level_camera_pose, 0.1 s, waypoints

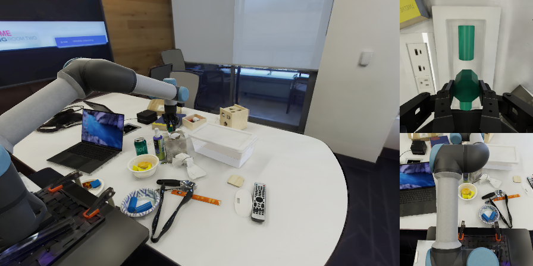R -202 548 1155, -6 99 -9, 81 0 -59, 35. Camera 641, -2 45 89, 100 4 0
R450637539494599491581500441035

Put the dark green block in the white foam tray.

R449641539494599491581500441000
